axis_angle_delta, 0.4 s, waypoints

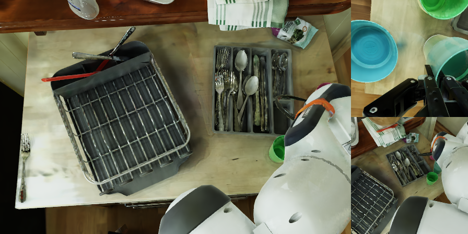R 470 -409 121, 6 3 -100, 91 40 7, 5. Camera 188 -22 1022, 30 5 -95, 17 -99 0

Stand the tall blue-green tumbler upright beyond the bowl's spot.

position: 0.1 -0.1 5.0; rotation: -0.78 0.61 -0.11 0.3; gripper: 0.0
